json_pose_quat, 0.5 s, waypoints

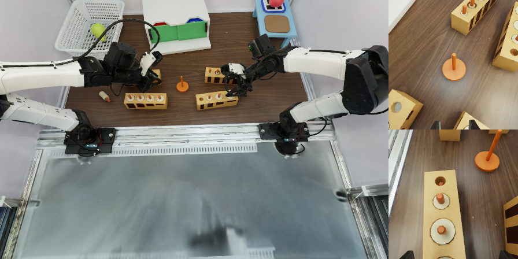R 170 -172 94, -2 72 -69, 100 3 0, 74. L 184 111 137, 40 -62 -68, -85 -53 -1, 23. Camera -291 -23 746, 39 -1 -92, -3 -100 0
{"right": {"position": [0.170, -0.172, 0.094], "rotation": [0.282, -0.639, -0.661, -0.274], "gripper": 0.074}, "left": {"position": [0.184, 0.111, 0.137], "rotation": [0.192, 0.800, -0.444, 0.354], "gripper": 0.023}}

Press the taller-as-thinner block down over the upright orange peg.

{"right": {"position": [0.155, -0.166, 0.092], "rotation": [0.319, -0.602, -0.680, -0.270], "gripper": 0.075}, "left": {"position": [0.184, 0.112, 0.135], "rotation": [0.191, 0.801, -0.445, 0.352], "gripper": 0.024}}
